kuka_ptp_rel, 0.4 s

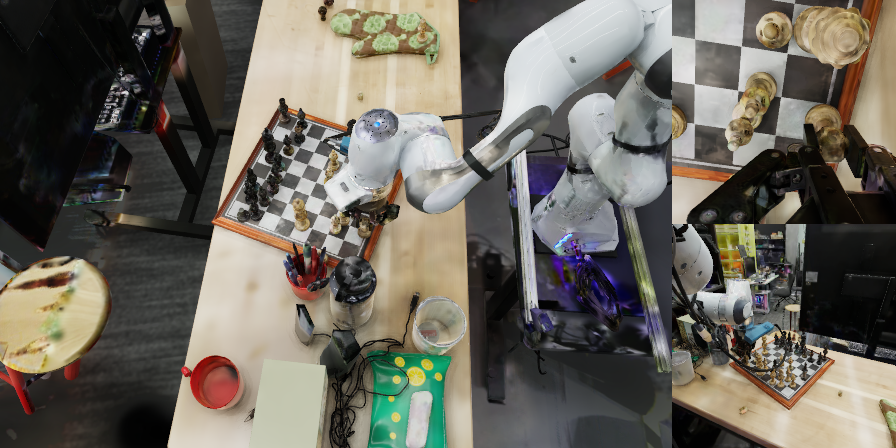R joints 19 -1 -4 -132 0 134 -65, 496 132 79, 2 1 -100, -98 17 -2, 25. Camera 512 661 1101, 4 -45 -89, -100 -7 -1

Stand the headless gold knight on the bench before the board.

PTP_REL {A1 -0.10, A2 -1.86, A3 0.26, A4 1.49, A5 -0.45, A6 -3.35, A7 0.28}
GRIP(0.3)
